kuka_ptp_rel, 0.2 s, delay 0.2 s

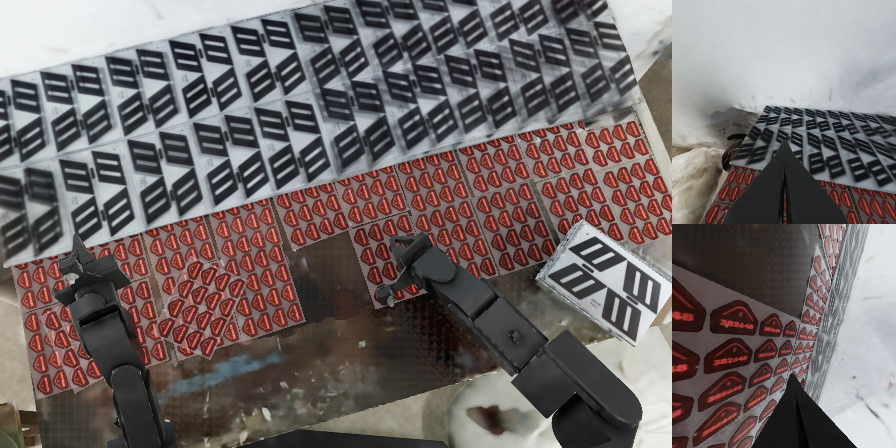R joints -45 26 67 -77 40 28 1, 539 -48 40, 58 55 -60, 41 45 80, 0. L joints 8 -16 21 113 6 11 -46, 436 463 259, 85 49 -18, 50 -87 0, 0. Camera 178 34 1373, 28 2 -96, 8 -100 0

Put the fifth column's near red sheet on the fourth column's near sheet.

R: PTP_REL {A1 1.03, A2 0.25, A3 0.15, A4 0.07, A5 0.10, A6 0.10, A7 -0.13}
